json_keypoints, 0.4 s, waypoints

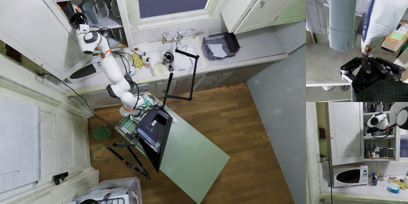R 705 -224 819, 84 -51 19, 54 82 -20, 8. Camera -373 123 1689, 18 -21 -96, -76 -65 0
{"arm": {"points": [603.9, -163.0, 796.2, 697.2, -235.3, 821.9, 712.3, -212.4, 816.4]}}

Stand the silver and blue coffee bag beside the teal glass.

{"arm": {"points": [602.7, -164.4, 793.6, 698.6, -233.0, 817.9, 709.3, -216.5, 814.1]}}
